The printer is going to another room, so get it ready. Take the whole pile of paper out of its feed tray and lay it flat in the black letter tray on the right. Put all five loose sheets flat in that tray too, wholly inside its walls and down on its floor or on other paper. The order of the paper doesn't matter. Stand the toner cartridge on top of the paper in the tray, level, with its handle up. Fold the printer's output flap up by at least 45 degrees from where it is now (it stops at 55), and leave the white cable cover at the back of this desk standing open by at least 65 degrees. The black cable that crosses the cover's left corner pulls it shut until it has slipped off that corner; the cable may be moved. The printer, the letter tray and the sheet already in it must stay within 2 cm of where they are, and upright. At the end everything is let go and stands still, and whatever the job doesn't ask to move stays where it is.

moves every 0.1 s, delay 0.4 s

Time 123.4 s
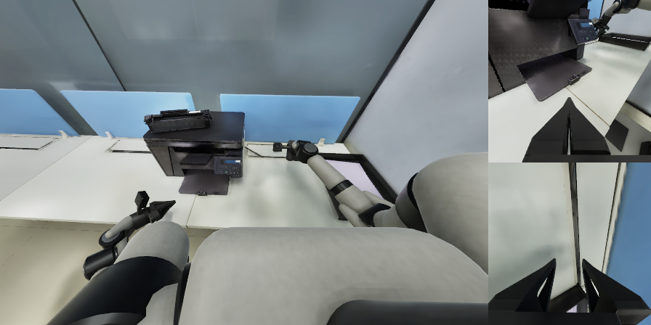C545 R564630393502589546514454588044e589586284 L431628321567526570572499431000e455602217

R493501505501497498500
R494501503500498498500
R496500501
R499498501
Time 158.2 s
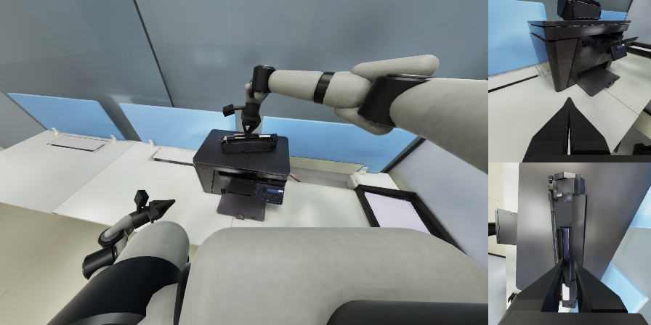C545 R502586377485599500493499600014e563522307 L429628320567526569572500430000e453603215

R500503498
R500503498
R500503498
R500502498
R500502498
R500502499
R499502498
R500502498
R500502498
R500502498
R500502498
R500502499
R500502498
R500491499
R500479499
R511472495
R521467494
R532470495503502500491
R537477494503504500491
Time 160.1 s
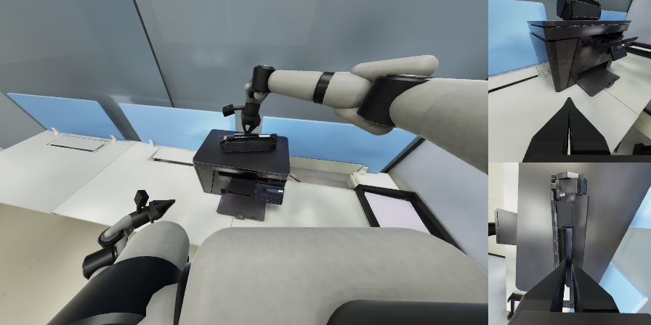C545 R502586376485599499493500600009e563522307 L429628320567526569572500431000e453603215

R538483491502505500491
R524484497503504500491
R522483498504506500491
R526485493504508500491
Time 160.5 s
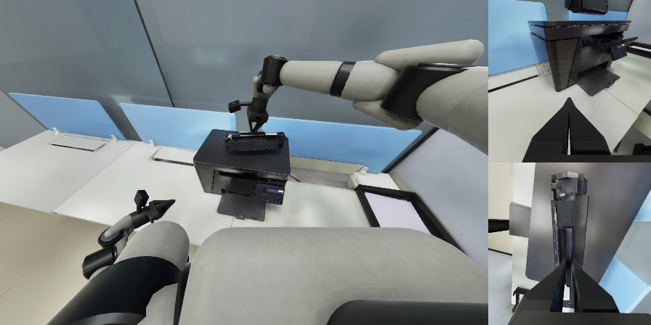C545 R510581371485599497493502600009e570518304 L429628320567526569572500431000e453603215

R532486487502510500491
R526486497503508499491
R525486498504508499491
R526486493504508500491
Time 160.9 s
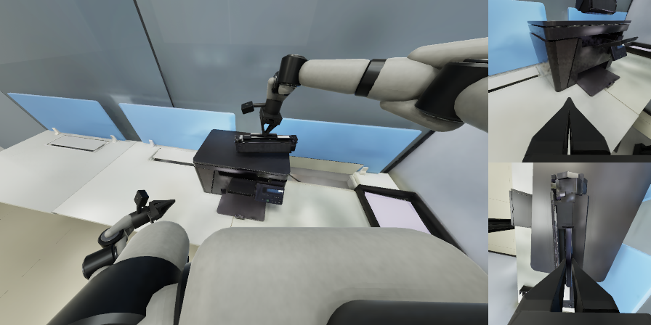C545 R521581367485599498500503600009e580516300 L429628320567526569572500431000e453603215

R532487488503510500491
R526488496503508499491
R525488496503508500491
R527489491503509500491
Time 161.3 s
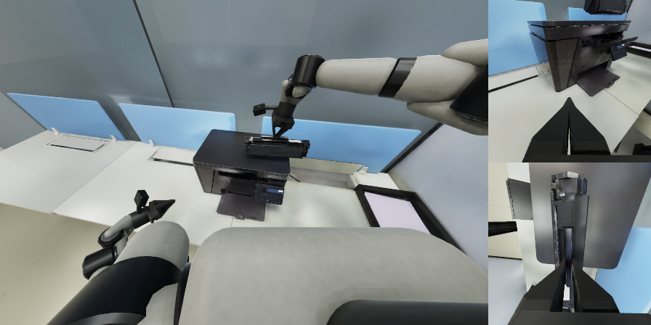C545 R531581362485599499512503599009e588514294 L429628320567526569572500431000e453603215

R533489488503510500491
R525488497504507500491
R524488496503508500491
R526488492503509500491
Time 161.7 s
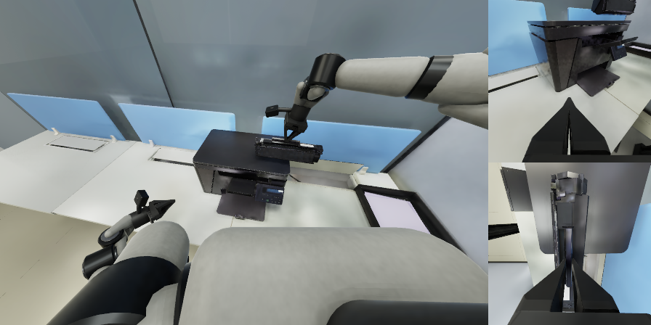C545 R542581357485599501523503597009e595513288 L429628320567526569572500431000e453603215

R532488489503510500491
R525487497504508500491
R524487496503508500491
R526487493503508500491
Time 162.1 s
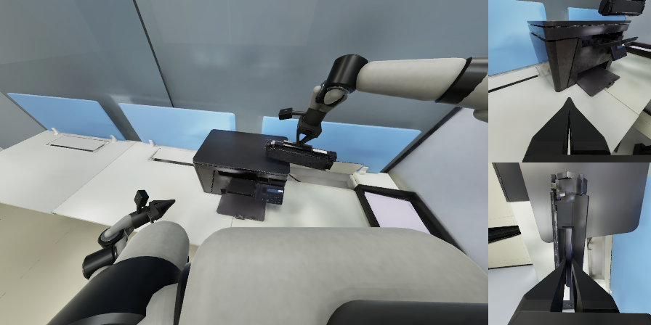C545 R552582352486599502534503594009e601512282 L429628320567526569572500431000e453603215

R533488490503510500491e514496474
R526488496504508499491e511497482
R525490495503508499491 L515500501501503498500
R526491492503508500491 L530500502502506497500
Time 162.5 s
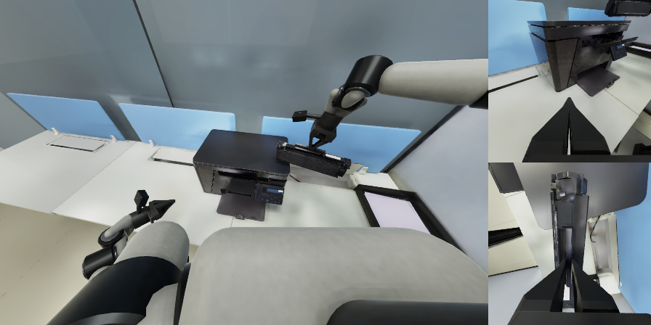C545 R563582348486599504544503590009e606511274 L429628320567526569572500431000e453603215

R533490490503510499491 L539501502503508496500
R525489497504507499491 L523501500502505498500
R523492497503507499491 L523501500502505499500
R525495493503508500491 L532501501503506498500
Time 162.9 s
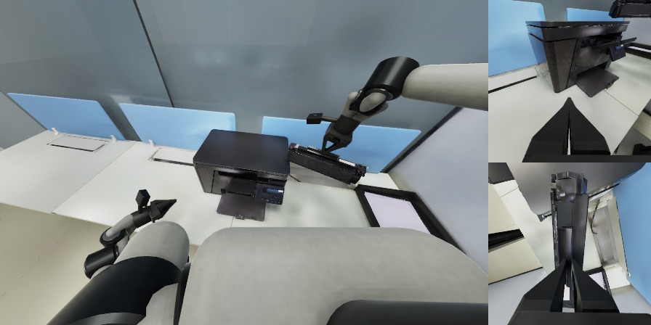C545 R573583343487599505555503584009e610511267 L432628321569525568570499429000e453604215

R534496490503510500491 L540502501503508497500
R525493495503507499491 L523502499501505498500
R523494497503507499491 L523500500501505499500
R527496496503508499491 L532500501502506498500
